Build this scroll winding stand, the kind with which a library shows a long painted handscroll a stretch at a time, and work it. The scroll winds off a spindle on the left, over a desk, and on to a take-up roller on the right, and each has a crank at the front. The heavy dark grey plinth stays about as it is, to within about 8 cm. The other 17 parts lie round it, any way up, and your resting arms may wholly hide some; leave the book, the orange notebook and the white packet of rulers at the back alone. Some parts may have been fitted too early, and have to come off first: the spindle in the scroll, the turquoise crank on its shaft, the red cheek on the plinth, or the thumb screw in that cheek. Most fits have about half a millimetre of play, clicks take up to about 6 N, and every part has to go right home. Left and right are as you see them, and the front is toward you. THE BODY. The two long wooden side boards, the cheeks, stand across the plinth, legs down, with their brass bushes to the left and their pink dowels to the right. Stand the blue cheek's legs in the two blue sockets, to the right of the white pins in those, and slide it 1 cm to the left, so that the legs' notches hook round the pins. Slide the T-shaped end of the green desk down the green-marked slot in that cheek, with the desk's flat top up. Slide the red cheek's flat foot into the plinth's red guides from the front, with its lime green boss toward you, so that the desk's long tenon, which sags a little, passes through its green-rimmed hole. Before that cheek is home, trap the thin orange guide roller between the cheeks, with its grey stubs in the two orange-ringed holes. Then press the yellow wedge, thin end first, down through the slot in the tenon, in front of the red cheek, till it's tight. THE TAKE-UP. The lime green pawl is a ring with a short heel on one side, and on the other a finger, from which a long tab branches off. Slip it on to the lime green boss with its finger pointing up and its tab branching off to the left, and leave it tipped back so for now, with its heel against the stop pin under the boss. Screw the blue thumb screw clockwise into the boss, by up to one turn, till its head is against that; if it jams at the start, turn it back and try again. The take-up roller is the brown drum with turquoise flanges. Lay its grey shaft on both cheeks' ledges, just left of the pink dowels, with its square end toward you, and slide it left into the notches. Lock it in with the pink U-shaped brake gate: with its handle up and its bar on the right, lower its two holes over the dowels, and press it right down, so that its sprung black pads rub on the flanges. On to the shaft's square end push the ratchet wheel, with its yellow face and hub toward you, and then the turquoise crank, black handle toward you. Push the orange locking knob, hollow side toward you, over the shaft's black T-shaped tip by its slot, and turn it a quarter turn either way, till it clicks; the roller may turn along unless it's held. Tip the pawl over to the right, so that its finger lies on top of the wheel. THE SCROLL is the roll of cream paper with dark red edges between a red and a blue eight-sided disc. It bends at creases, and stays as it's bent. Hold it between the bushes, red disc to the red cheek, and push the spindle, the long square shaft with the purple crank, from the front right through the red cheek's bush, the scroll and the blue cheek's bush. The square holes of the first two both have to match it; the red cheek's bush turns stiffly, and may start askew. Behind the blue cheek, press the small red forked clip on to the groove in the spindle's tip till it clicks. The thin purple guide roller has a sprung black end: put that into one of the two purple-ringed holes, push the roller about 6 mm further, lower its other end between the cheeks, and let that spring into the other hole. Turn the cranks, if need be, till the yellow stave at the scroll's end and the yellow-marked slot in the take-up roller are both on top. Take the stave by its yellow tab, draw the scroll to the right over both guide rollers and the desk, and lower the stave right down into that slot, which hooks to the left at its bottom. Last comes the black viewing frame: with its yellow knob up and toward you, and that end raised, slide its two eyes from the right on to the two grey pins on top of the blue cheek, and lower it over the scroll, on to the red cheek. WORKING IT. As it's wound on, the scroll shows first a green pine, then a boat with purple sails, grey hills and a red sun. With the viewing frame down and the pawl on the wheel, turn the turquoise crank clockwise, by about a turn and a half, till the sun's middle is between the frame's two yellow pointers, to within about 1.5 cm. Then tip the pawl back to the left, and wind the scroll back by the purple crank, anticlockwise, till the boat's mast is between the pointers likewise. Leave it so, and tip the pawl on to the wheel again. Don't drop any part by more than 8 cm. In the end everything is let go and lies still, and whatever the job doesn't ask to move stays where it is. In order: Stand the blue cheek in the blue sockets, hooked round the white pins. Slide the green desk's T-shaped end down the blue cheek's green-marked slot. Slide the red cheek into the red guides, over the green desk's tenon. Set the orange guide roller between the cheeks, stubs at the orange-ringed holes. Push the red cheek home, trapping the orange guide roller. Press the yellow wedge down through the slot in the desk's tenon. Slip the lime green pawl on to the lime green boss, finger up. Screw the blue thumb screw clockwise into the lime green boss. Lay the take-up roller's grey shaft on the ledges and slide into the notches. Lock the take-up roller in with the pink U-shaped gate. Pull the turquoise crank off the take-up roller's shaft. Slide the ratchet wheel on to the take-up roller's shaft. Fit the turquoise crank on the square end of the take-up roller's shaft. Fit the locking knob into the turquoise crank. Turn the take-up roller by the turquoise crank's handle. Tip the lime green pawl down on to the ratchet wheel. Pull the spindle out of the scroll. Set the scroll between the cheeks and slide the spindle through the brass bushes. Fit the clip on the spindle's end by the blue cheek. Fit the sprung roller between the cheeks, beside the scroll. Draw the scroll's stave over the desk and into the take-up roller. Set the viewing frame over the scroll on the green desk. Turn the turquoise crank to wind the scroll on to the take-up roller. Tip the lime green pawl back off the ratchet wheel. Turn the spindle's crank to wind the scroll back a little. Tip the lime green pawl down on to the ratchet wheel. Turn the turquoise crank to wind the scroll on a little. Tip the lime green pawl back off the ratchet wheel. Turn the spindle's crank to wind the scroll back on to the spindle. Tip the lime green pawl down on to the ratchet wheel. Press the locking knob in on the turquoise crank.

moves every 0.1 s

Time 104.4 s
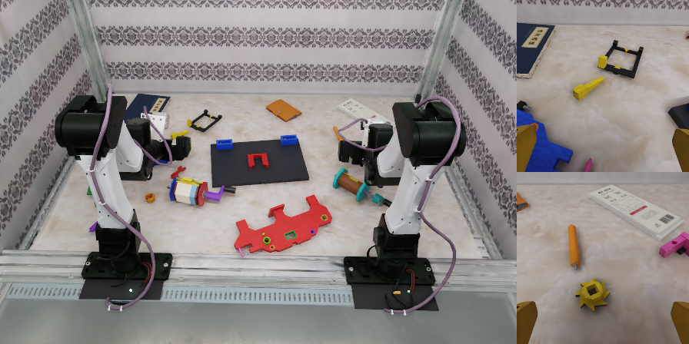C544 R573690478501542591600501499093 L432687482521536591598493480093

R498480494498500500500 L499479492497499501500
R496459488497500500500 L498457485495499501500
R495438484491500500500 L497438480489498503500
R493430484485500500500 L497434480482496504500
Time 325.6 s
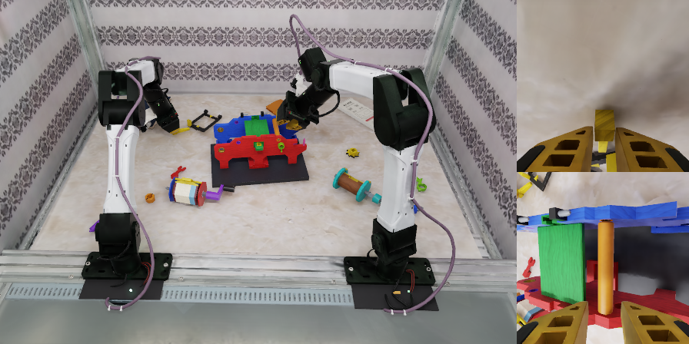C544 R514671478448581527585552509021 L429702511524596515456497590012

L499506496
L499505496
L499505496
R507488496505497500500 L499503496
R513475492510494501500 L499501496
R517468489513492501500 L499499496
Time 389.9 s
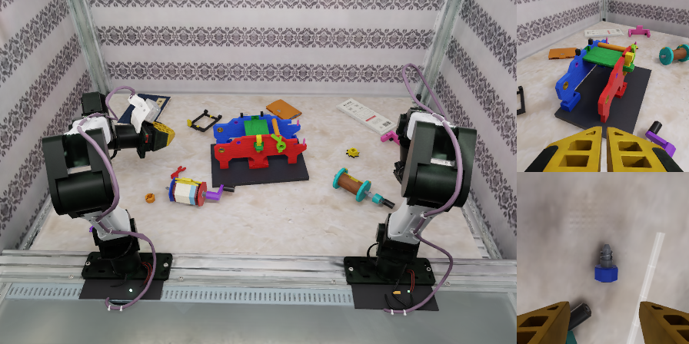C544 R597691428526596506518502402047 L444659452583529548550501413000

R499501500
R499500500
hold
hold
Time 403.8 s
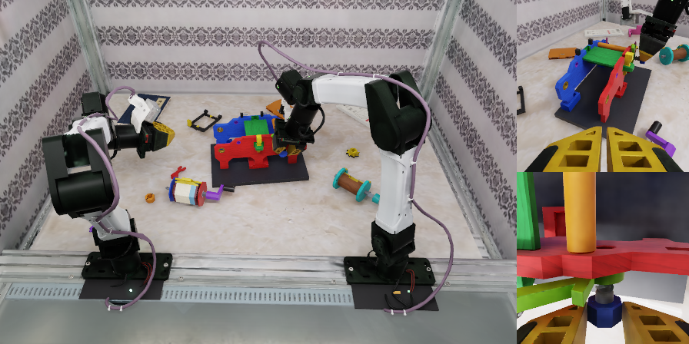C544 R514683463471594519595527512022 L444659452583529548550500413000

R499498500506501513490
R499498500503501511490
R499497501501501513490
R499497502499501516490
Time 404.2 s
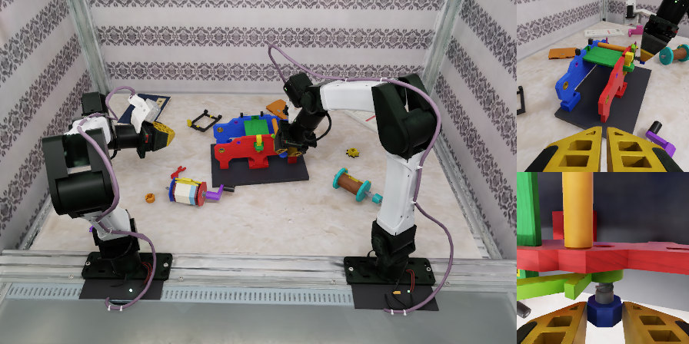C544 R514683463461589522592537513022 L444659452583529548550500413000

R499498503500501508490
R499498503501500497490
R499498504503501488490
R500498505503501482490
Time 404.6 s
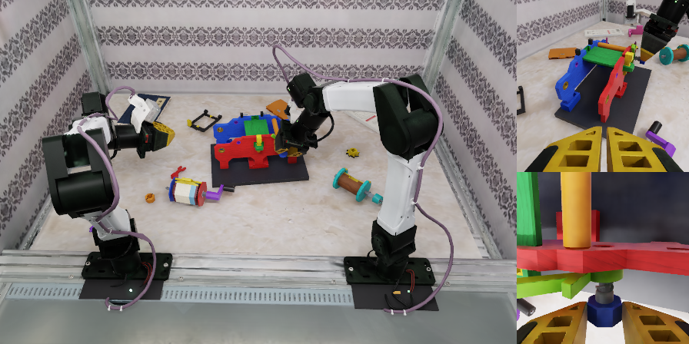C544 R514683463461590522592537513022 L444659452583529548550500413000

R500498505502501492490
R501498505501502503490
R500497505500501512490
R499497504499501518490
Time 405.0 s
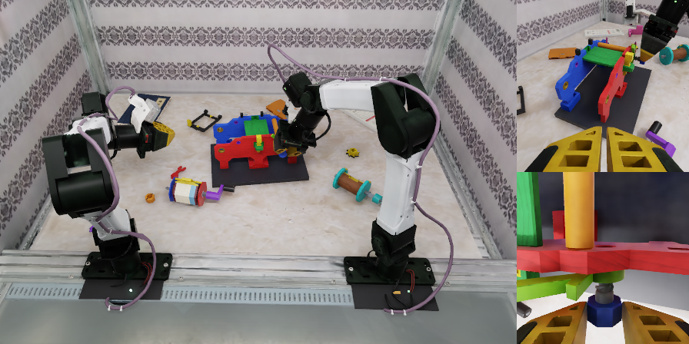C544 R514683463461590521592537512022 L444659452583529548550500413000

R499497504501500509490
R499497504502500497490
R500498504504501488490
R501498506504501482490
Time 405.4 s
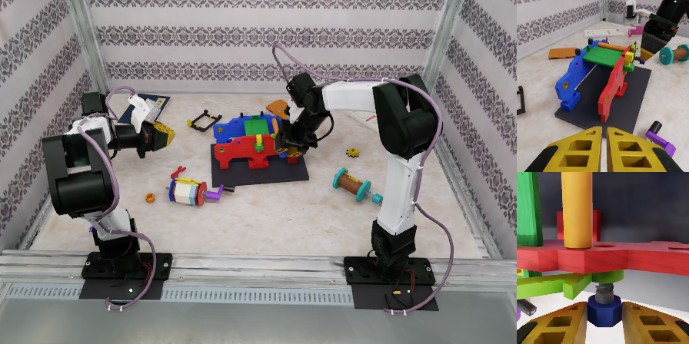C544 R514683463461590521592537512022 L444659452583529548550500413000

R502498505503501485490
R502498505502501491490
R502498505502502496490
R501498505502502497490
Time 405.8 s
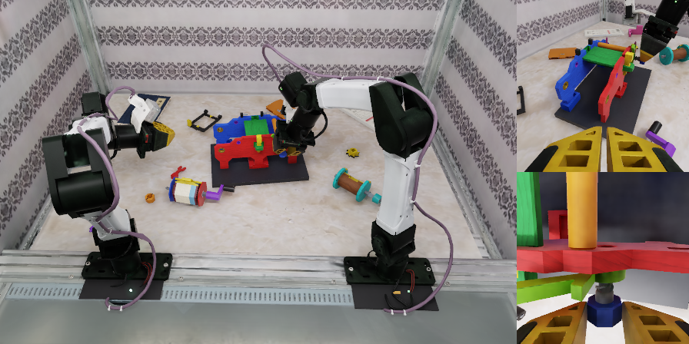C544 R514683463468592522595530513022 L444659452583529548550500413000

R501498505502502497490
R501498505502502497490
R501498505502501497490
R501498505502501497490
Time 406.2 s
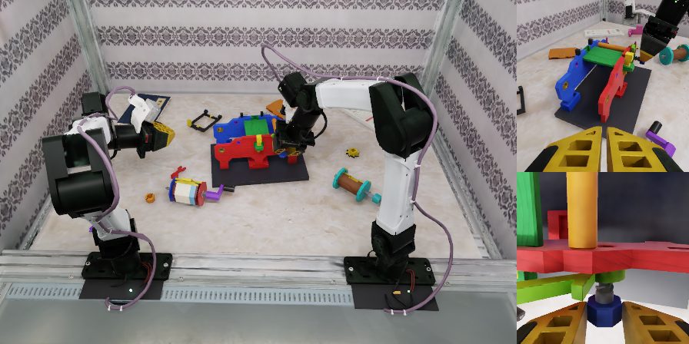C544 R514683463469592523595529513022 L444659452583529548550500413000

R501497502500501503490
R501496500499500509490
R500497500498500515490
R500497501498500519490
R499498501499499509490
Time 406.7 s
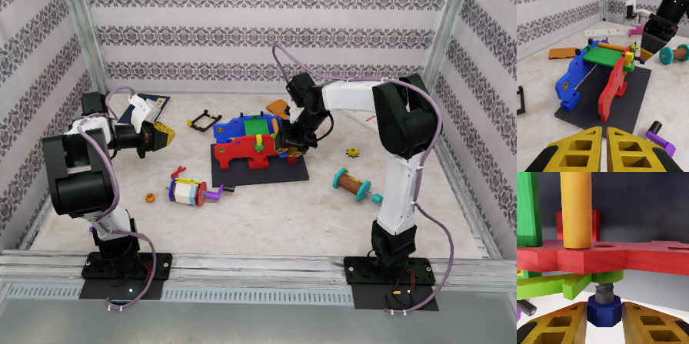C544 R514683463458588520591541511022 L444659452583529548550500413000

R498498502501499497490
R498498502503499488490
R500498504503500482490
R500497504502500491490
